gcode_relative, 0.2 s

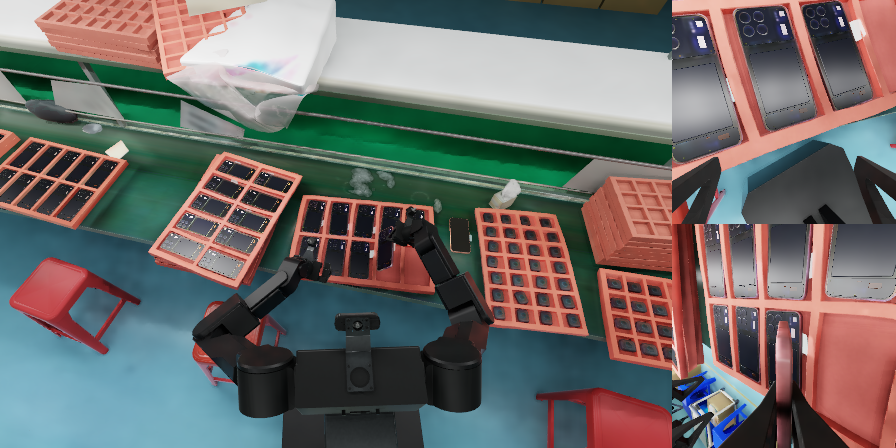R 537 -158 143, 28 58 -77, -11 -77 -63, 8. L 436 107 113, 35 -42 -84, -42 -87 26, 97. Camera -149 40 1312, 54 0 -84, -3 -100 -2

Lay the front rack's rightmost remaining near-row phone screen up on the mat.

T1 G91 G1 X0.0 Y23.3 Z12.9 A1.0 B0.1 C2.8 S0.0
T2 G91 G1 X-1.9 Y-9.6 Z24.2 A-4.8 B4.7 C4.3 S98.7
